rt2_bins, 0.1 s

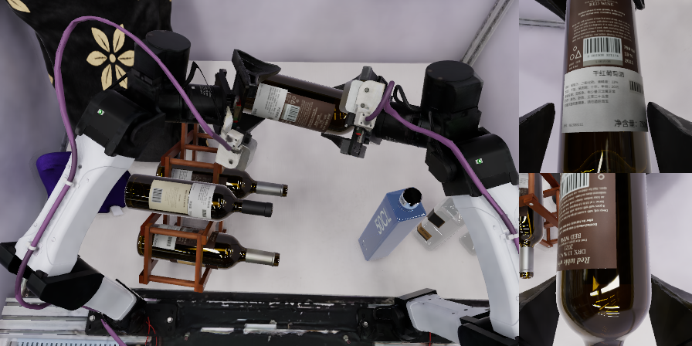R 285 -108 412, 41 87 -28, 83 -23 51, 74. L 294 2 444, 18 -92 -34, -36 26 -90, 82. Camera -120 -7 981, 45 3 -89, 2 -100 -2

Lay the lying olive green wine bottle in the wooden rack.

0 128 128 128 129 127 128 155 127 129 128 128 128 128 0
